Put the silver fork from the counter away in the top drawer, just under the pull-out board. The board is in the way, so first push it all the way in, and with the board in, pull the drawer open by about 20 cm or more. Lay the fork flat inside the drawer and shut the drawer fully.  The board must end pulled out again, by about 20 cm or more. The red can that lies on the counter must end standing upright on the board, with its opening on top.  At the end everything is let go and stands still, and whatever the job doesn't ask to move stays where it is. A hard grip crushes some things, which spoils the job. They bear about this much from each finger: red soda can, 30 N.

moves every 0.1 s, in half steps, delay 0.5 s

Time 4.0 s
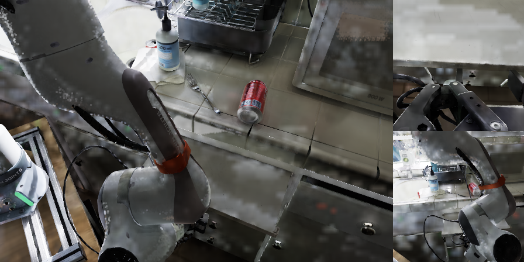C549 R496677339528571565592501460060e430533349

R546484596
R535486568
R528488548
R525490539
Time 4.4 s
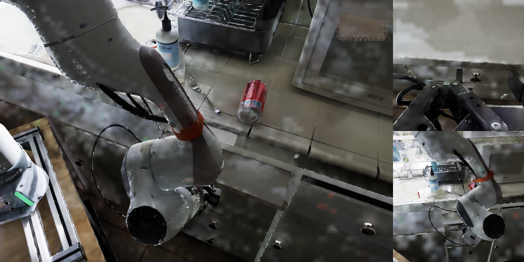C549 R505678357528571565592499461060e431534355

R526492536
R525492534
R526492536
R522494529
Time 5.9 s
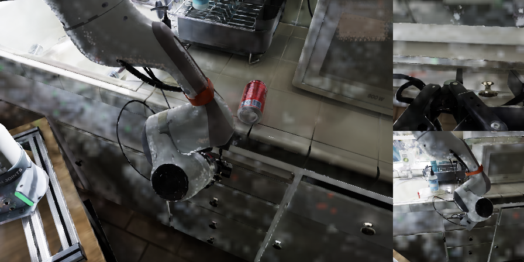C549 R512677373528571564592499460060e431534361

R506496499
R504496500
R503498498
R502500496
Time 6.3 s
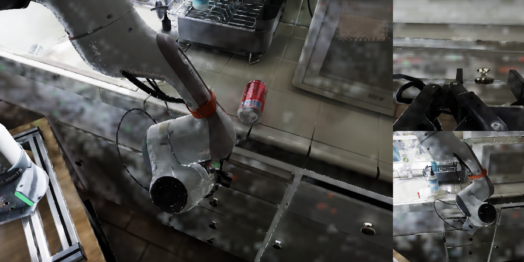C549 R512680368529572564591500459060e433536360

hold
hold
hold
hold
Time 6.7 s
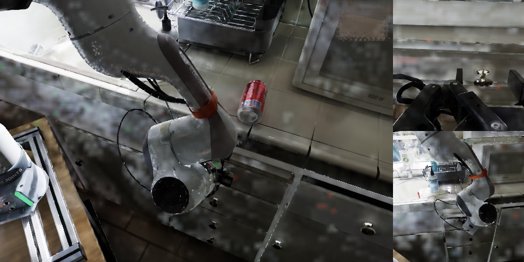C549 R513680369529571564591500459060e434537360

hold
R500510500501500502495
R502522499501500502495
R505548497
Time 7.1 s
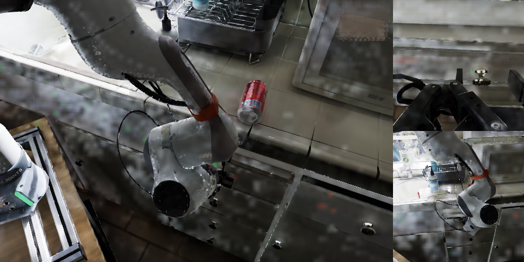C549 R513680368529570565591500459060e434537359

R508572498
R513578506
R518578515
R521562520
R521546520
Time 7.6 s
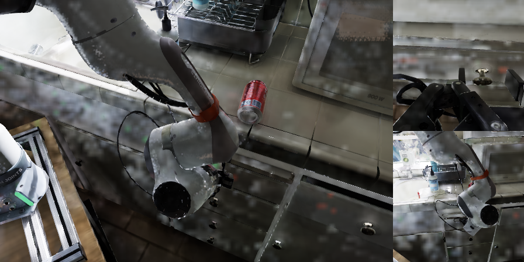C549 R513681368528570565592500460055e435538359

R520526514
R516512507500506496500
R514502504500506496500
R511498503500506496500
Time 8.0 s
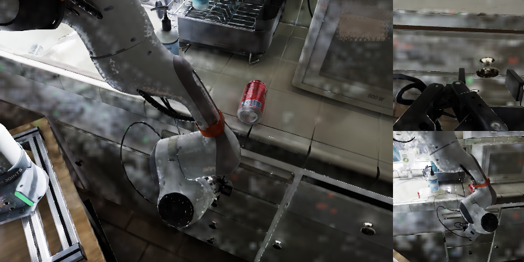C549 R513690368527571565592501461055e440544360

R508498502501504497460
R506498503501504497460
R505500501499504498460
R503500501499502498460
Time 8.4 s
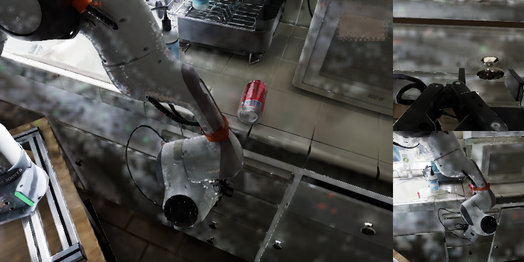C549 R514696370526571565592502461055e444548361

R499500503498502501467
R499500503498502501467
R496500493498502501467
R491500484
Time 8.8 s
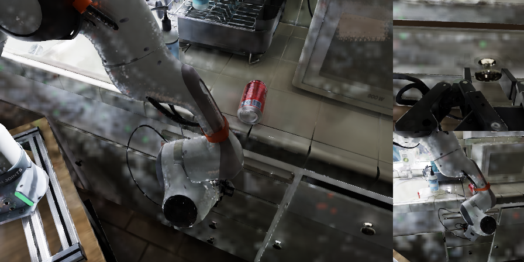C549 R515696370528570566592501460038e444548361

R480500458
R468500433
R452500396
R437502363
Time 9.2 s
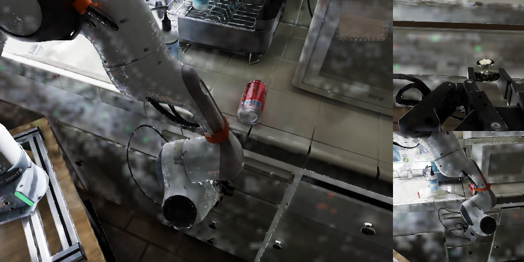C549 R516695370528570566592500460034e444548361

R427502341
R424502333
R424502333
R428502340
R434502354
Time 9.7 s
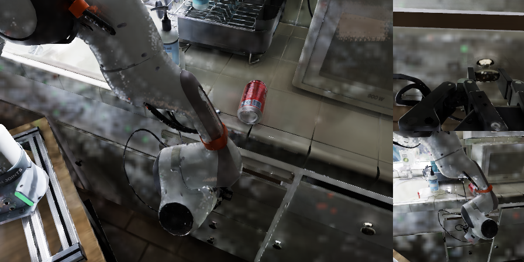C549 R514695367529569566592500460034e444548359

R439502367
R449502388
R457502405
R467502431
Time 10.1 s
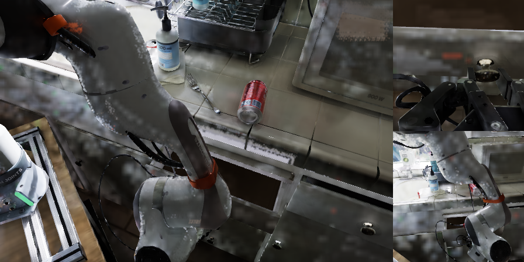C549 R504695345529569566591500459034e444548348

R474502448
R482502464
R487502473
R489502476
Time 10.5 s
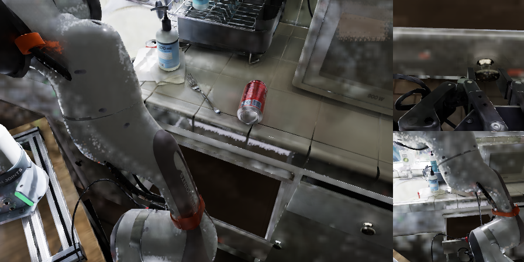C549 R497695327530570565591499458034e443548341

R490502478
R490502478
R490502478
R491502480
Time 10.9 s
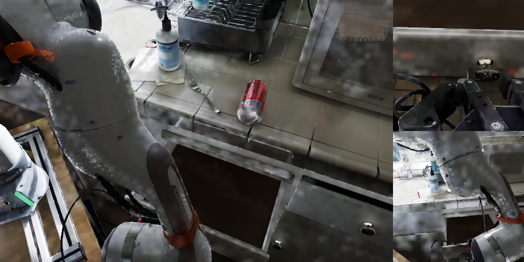C549 R494695322531570565591499458034e443549338

R491502484
R496502493
hold
R501502506
R501502506
R501502506
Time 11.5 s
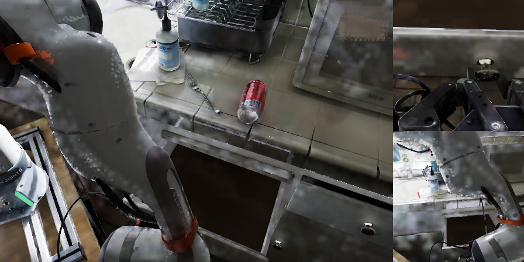C549 R493695320530570565591500458034e444549338

R501502506
R501502506
R501502506
R501502506
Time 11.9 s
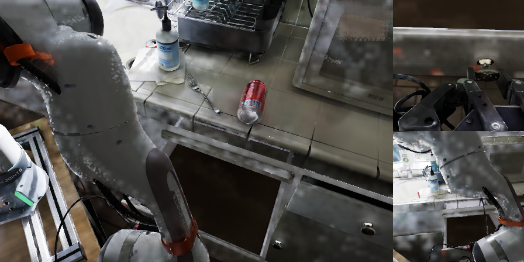C549 R493695319529570565591500459034e444550337

R501502506
R501502506500500500518
R502502508500500500518
R501488506500500500518
R501474502500500500511
R499430494
R496390489498502497500
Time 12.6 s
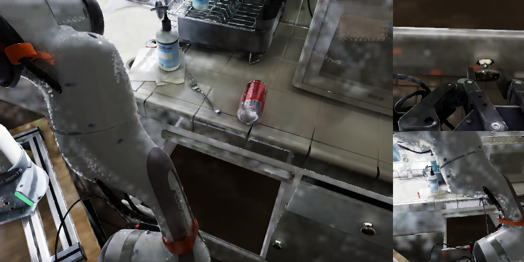C549 R493695319529571565591500459033e444550338

R497344511494498494500
R497312539490492490500
R496306581484486488500
R494314614479480487500
